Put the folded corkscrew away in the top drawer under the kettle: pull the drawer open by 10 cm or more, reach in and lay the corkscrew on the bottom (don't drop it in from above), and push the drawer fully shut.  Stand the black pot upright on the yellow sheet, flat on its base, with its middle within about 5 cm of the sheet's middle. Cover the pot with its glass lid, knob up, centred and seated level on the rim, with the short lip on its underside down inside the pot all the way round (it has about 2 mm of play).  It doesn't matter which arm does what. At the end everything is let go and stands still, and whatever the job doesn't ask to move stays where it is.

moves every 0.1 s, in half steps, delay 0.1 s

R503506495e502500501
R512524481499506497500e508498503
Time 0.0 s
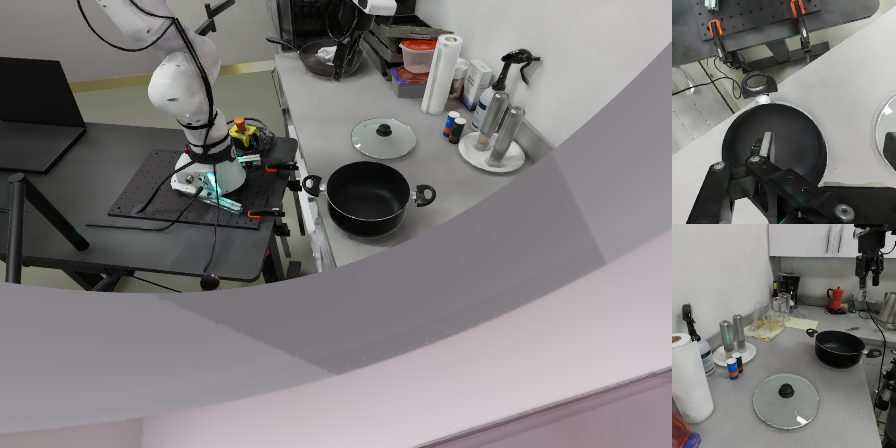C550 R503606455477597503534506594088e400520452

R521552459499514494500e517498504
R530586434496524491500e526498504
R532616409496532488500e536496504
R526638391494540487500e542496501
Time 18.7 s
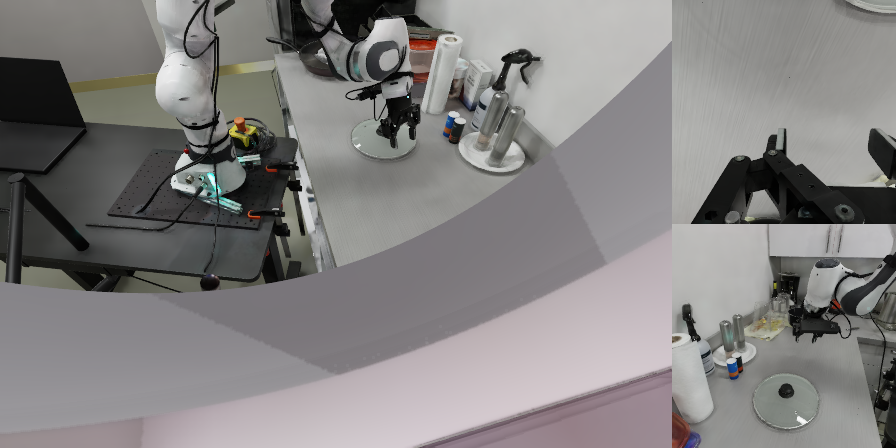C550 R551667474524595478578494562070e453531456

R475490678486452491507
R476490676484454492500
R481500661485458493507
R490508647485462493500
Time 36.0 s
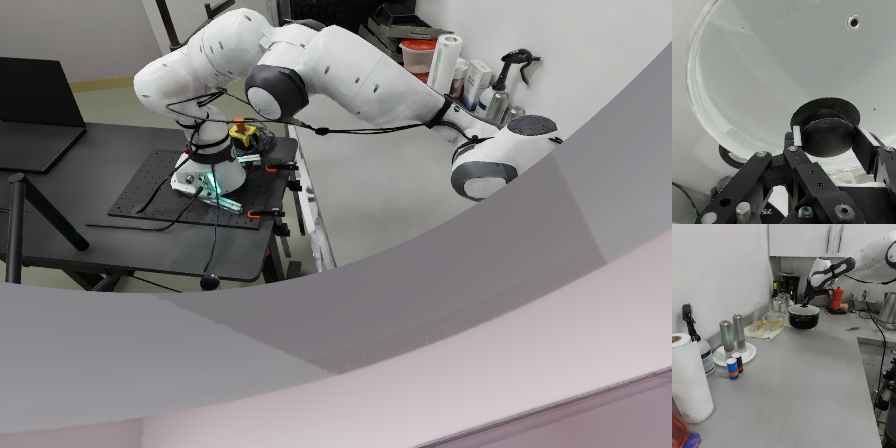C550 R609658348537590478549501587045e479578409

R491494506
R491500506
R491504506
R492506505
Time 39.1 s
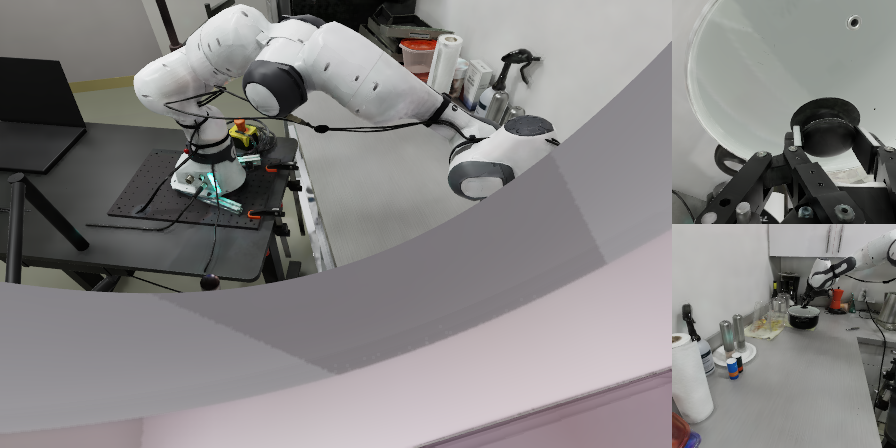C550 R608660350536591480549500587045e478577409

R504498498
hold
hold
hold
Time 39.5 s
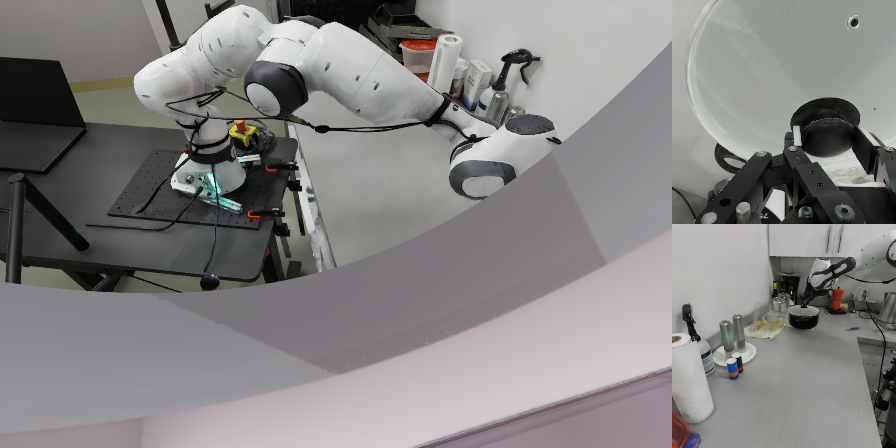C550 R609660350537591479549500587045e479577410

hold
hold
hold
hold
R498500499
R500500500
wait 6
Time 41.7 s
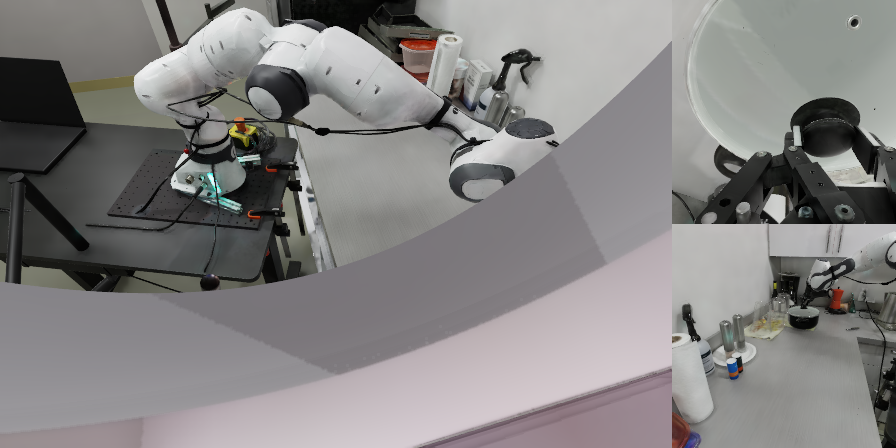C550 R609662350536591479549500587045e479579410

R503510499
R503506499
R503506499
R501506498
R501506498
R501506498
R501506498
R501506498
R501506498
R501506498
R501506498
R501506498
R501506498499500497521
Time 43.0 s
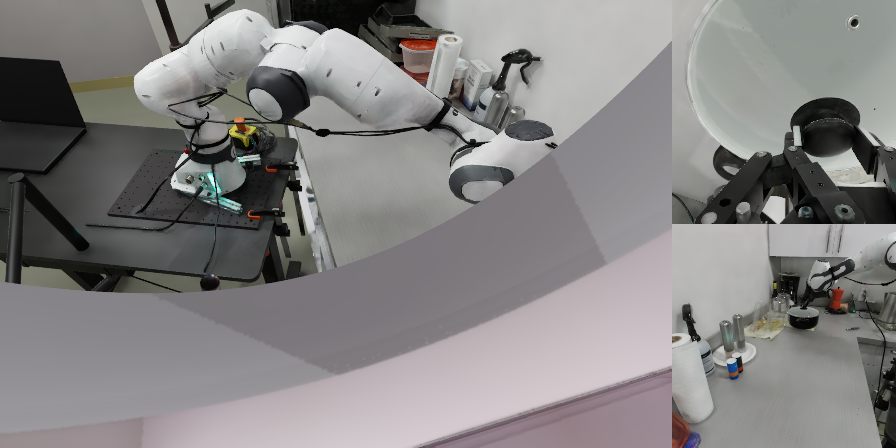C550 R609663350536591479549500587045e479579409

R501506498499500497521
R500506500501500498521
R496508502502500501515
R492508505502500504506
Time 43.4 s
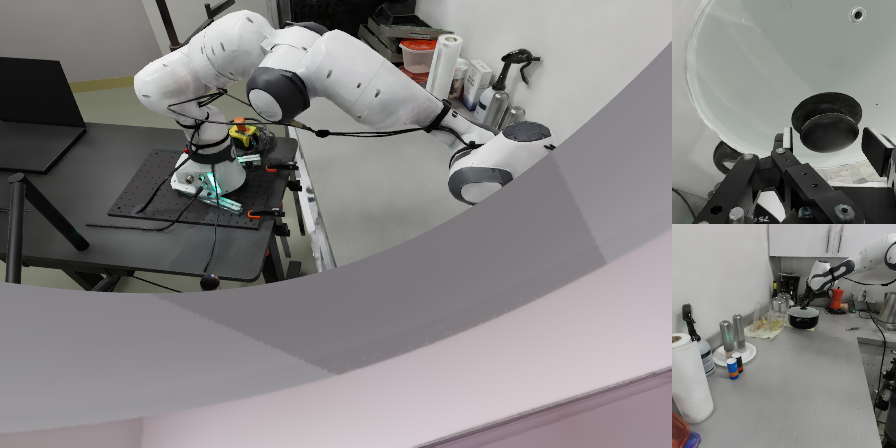C550 R610663349538590479549500587067e479580409

R495506504
R495504504
R495502504
R495500504
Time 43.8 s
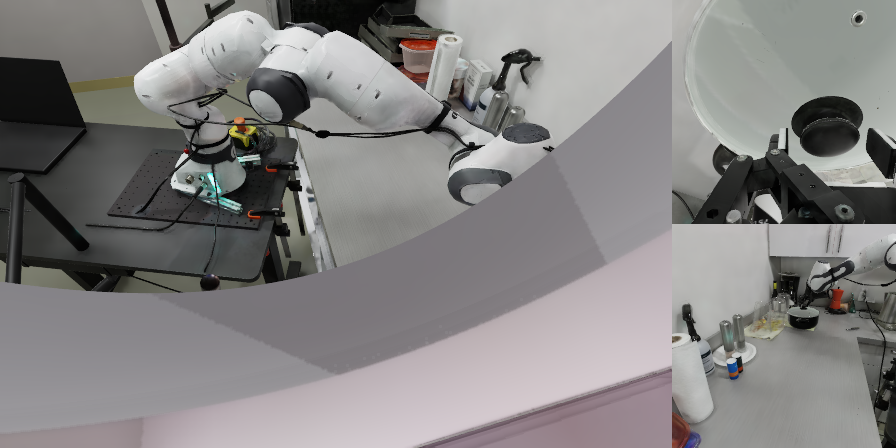C550 R609663349537590479549500587066e479580409

R495500504
R496500502
R498498503
R499496502
R501496503
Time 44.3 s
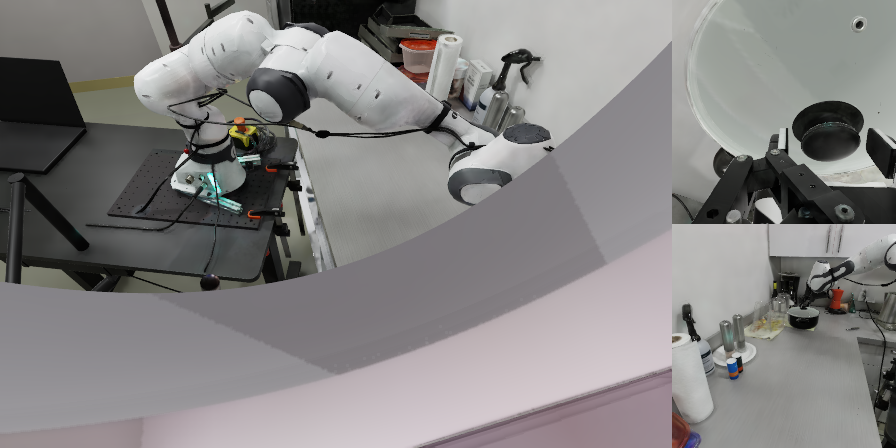C550 R609664349536591479549500587066e479580409

R501496503
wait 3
R490478505
R481456512
R465430518
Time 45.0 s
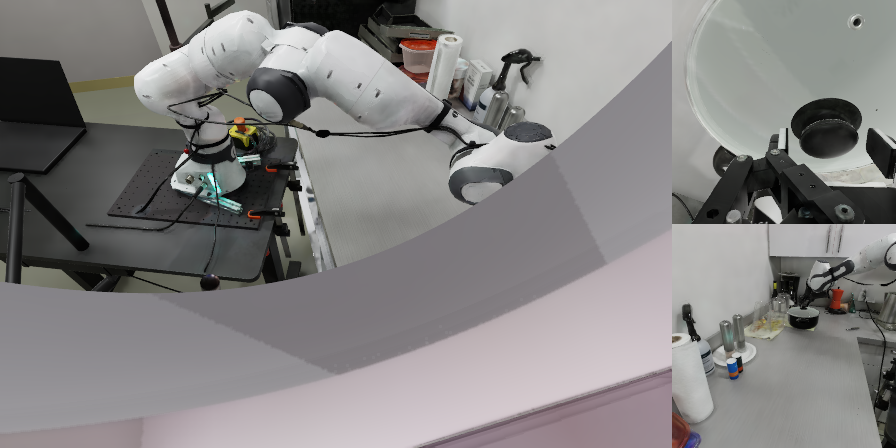C550 R609663349536591479549500587066e479579410

R448412526
R427422529512510500500
R412438530520522498500
R380466533539546499495
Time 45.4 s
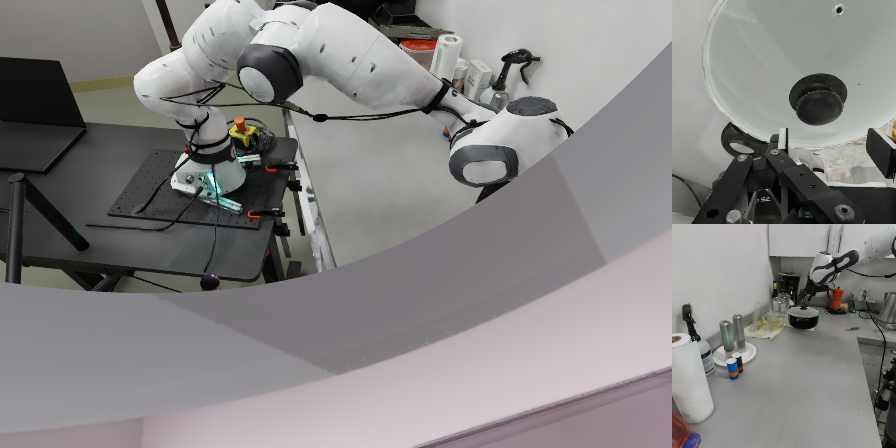C550 R606650351537591480552498585066e475567410

R357486535553564495495
R322498541570584495491
R297500544581600495495
R284502545585608492492
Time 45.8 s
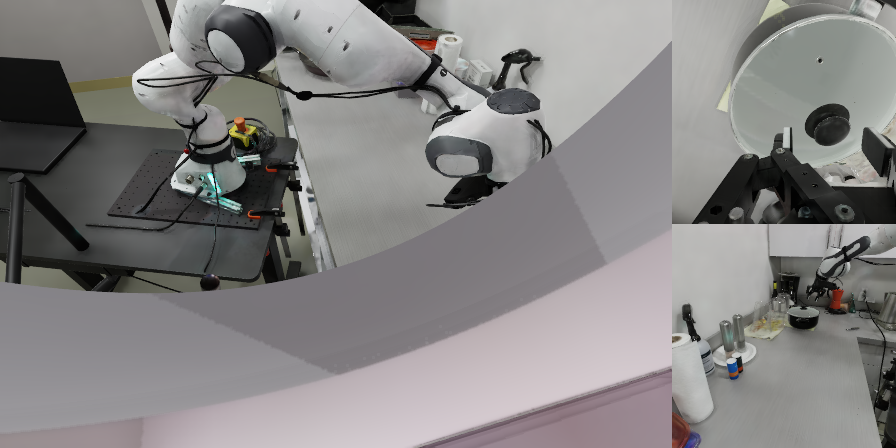C550 R591648354535593493575476562058e466555410

R280502548585610492500
R304506544575600493495
R331510539564588496500
R354514533564588493500
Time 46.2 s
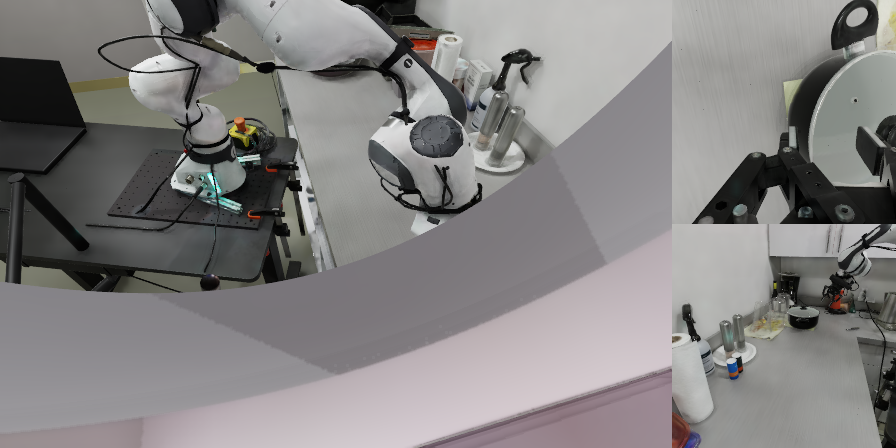C550 R561649359542589518591458495051e449540410

R369518528567592488500
R366528521577604483500
R355536512584614480500
R346544507588618480500
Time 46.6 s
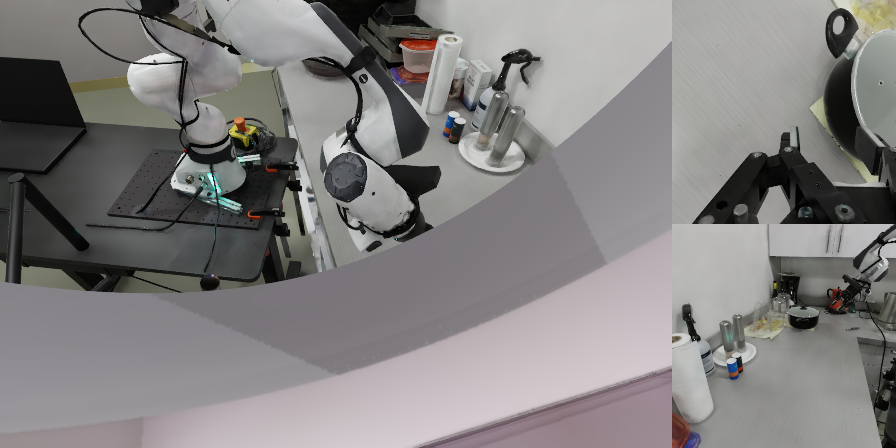C550 R546652362562574527569465437051e438535410

R342548506591618480500
R348544505591614480500
R355540505588612480500
R364536501575600486500
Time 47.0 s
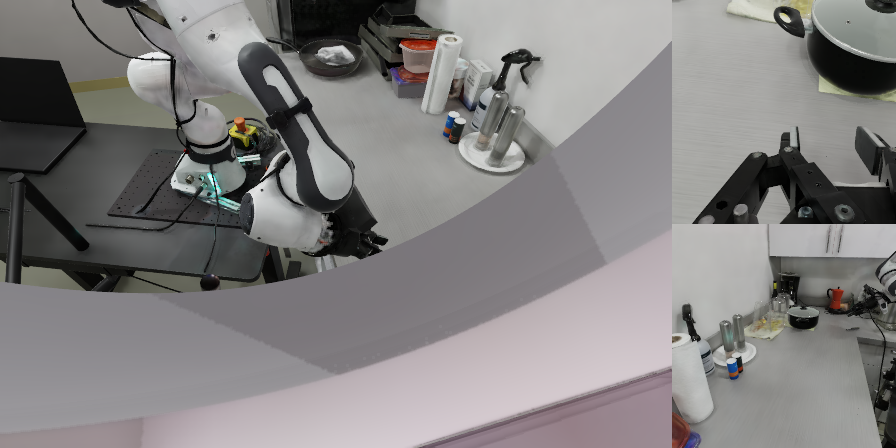C550 R528659362581556517523496403051e431532409

R369532502565588491500
R354536495558590499491
R336538490556594505491
R315544485556600509486
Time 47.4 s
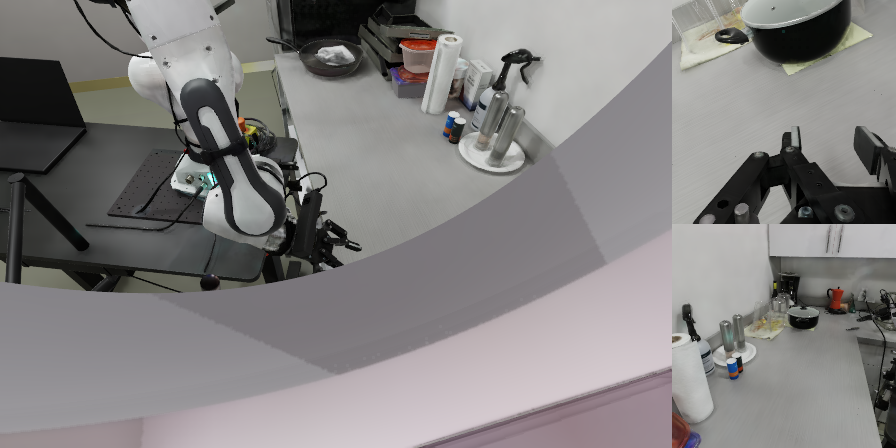C550 R510667359587548493477529407045e425531409

R302546483557604510493
R294548478559610511487
R292546477561612512493
R308540478564608496494
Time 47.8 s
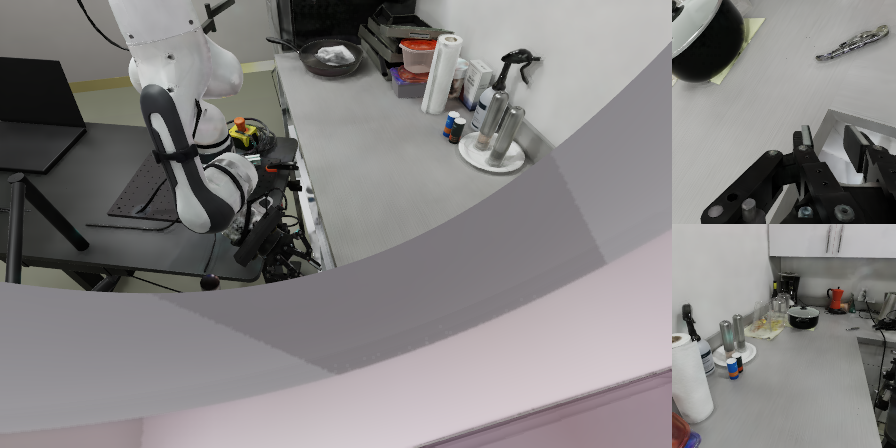C550 R480676353571559462431551449027e421529412

R324532479564604477500
R337528477563602460500
R342528476563604450500
R353526473560604443500
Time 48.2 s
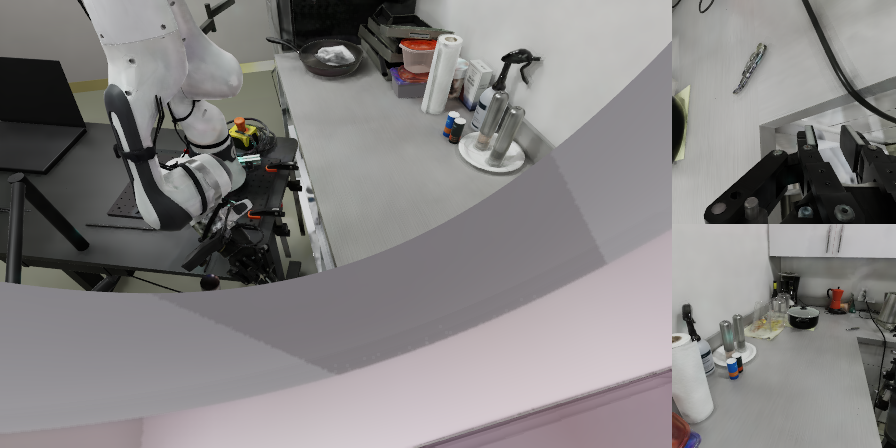C550 R459679348559563449427568499027e416528413

R362530474560604439500
R382538480555596443500
R401544485550588447500
R424548490540560464500
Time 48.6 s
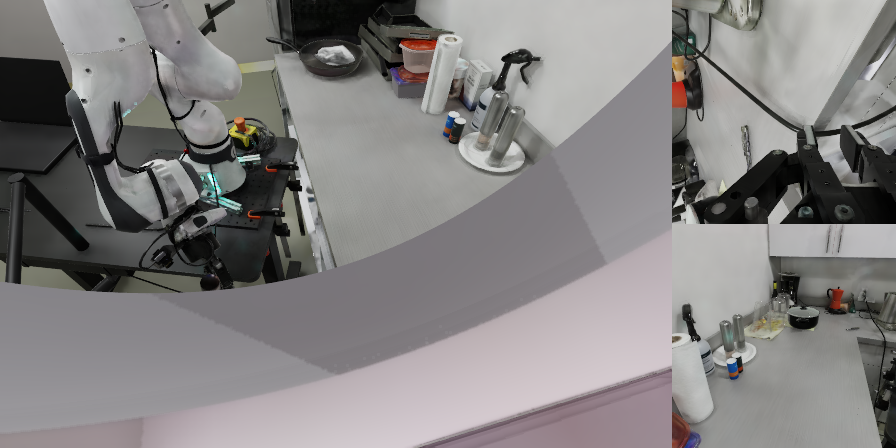C550 R438681341547562438467578553027e409530410

R442552491528538478500
R450558492521520490500
R456564495518510495500
R461570499515504498500
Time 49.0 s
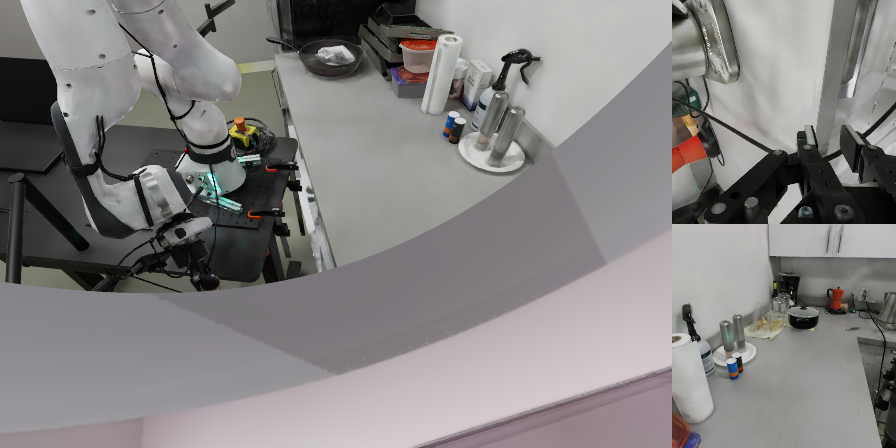C550 R431686338544563436483575563027e406533405

R461574501515500498500
R466576502514500500500
R466576502514498500500
R468576501513498501500
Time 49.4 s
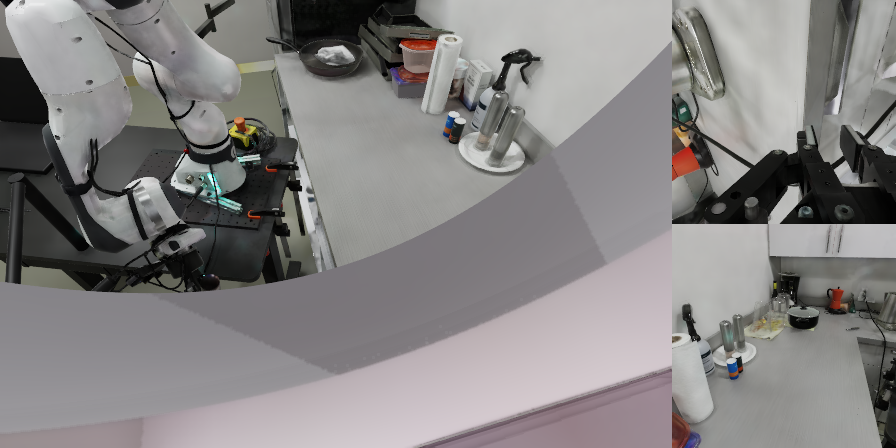C550 R427694337544565438484573566027e403538398

R469574500512498500500
R471572498510500499500
R472570496507500500500
R473568495507500500500
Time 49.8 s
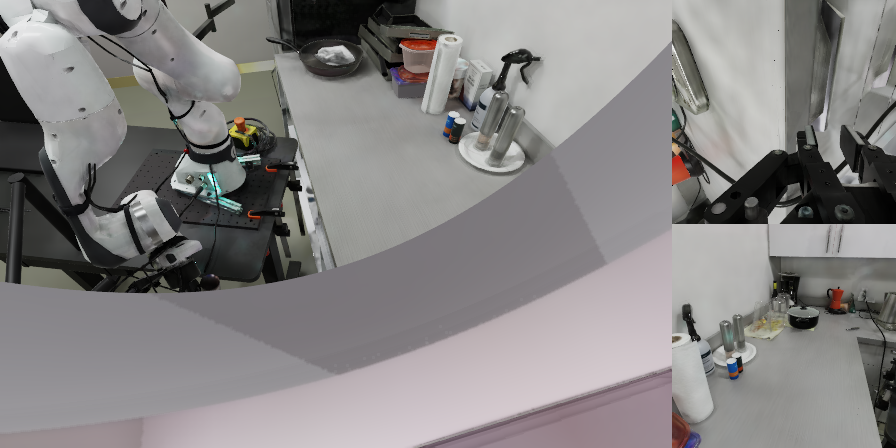C550 R424701334544567440484572568027e400544392

R475568494
R478566493504498500500
R479564492502498501500
R482562491
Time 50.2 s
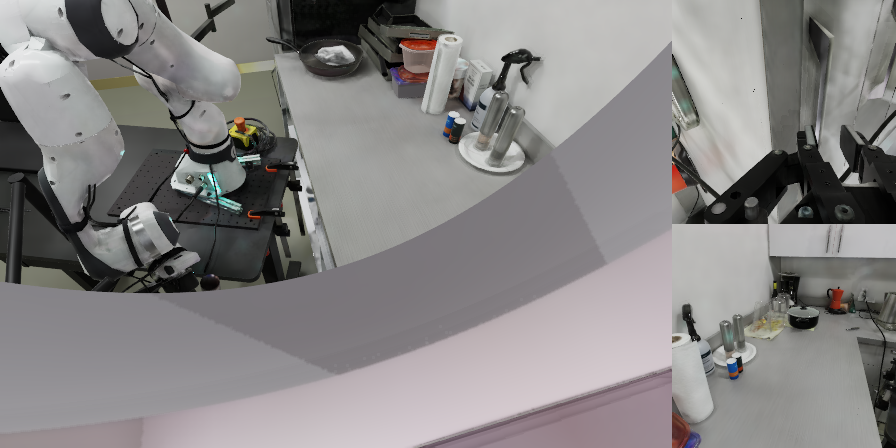C550 R422708331544566440485572568027e398550387

R482560491499496502500
R485556490
R486554489497496501500
R488544497
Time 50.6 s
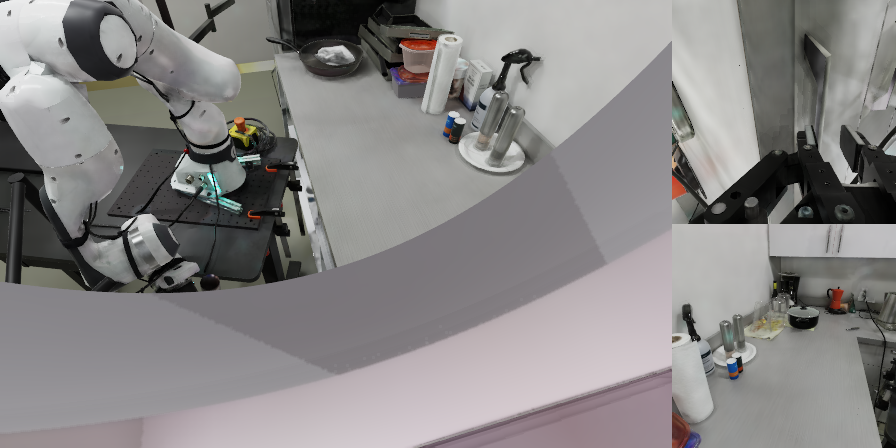C550 R421713328545565438486573567027e397555383

R489536507
R489528514
R489520517502496504500
R489516517502496504500
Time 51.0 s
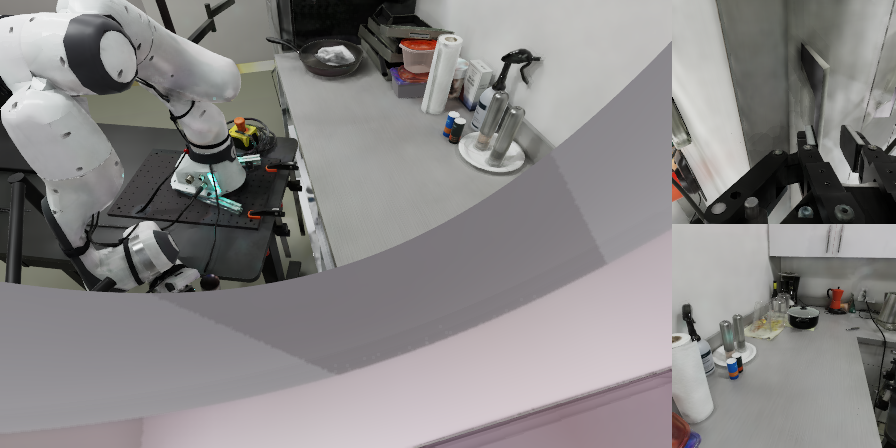C550 R421716326545564437486574566027e396559381

R489514517
R489514517
R491512514
R496508510
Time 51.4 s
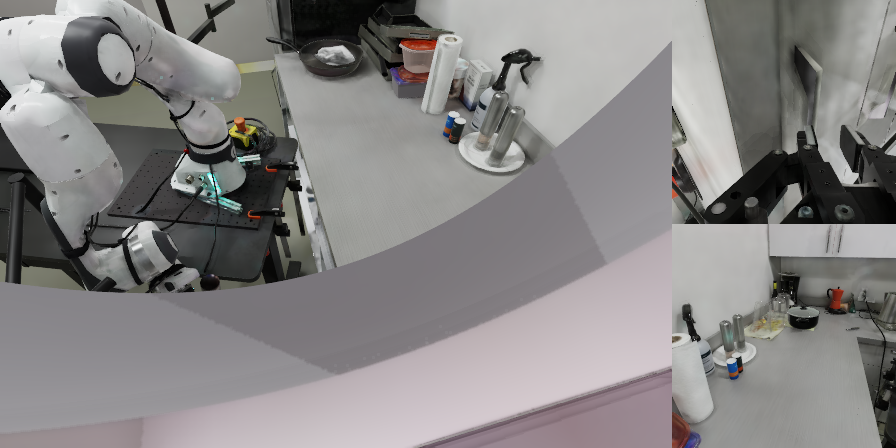C550 R420717327545564438485574566027e396560381

R500504504
hold
hold
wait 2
R503498499
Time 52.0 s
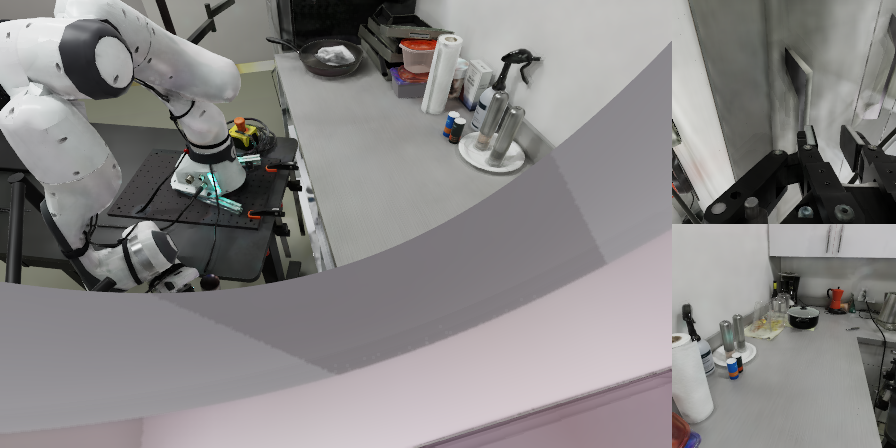C550 R419718328545565439484573566027e395560381

R504496498
R504496498
R503496499
hold
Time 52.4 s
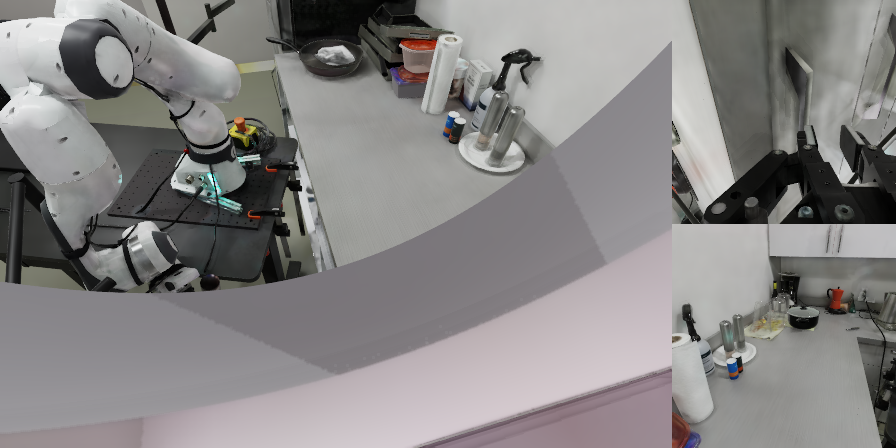C550 R419718328545565439484573566027e395560381

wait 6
R504500490498502499500
R506504480494502498500
R508506469490502496500
R508510465488502497500
R509512468488502497500
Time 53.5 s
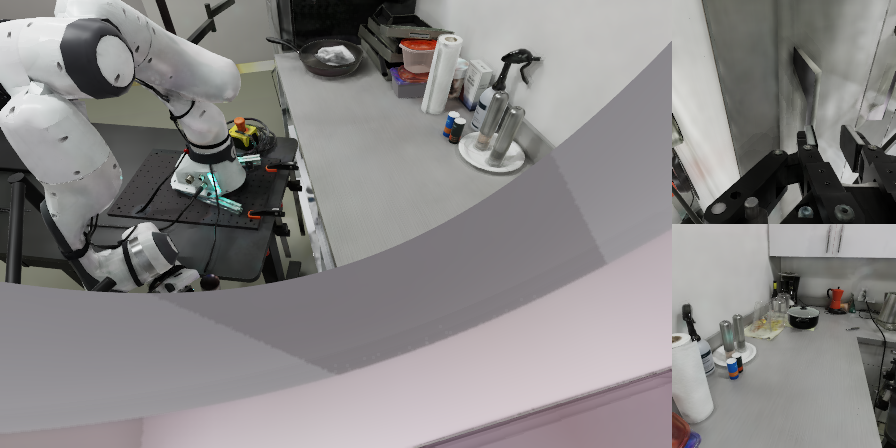C550 R420717325546564438484575564027e395560381

R505520473489502498500
R506524475489502498500
R505526477490504496500
R503526476490504496493
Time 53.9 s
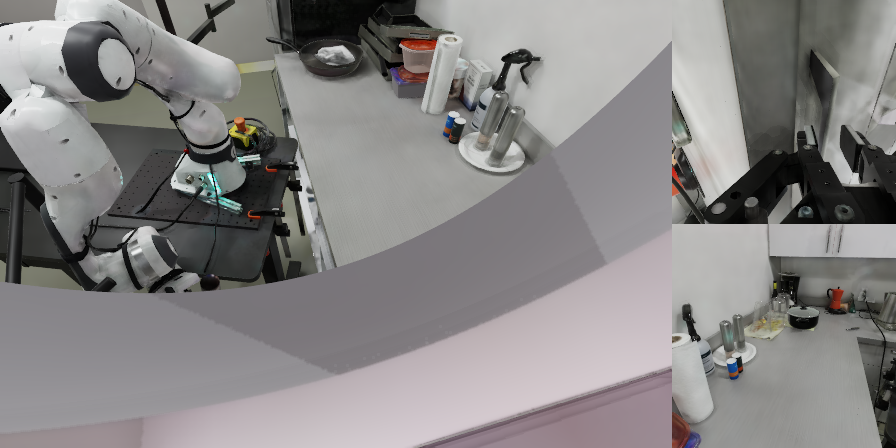C550 R421717323547562437484576562027e395561380

R503526476489504498493
R501526477489504498495
R500524481491504499500
R500522486493504500500
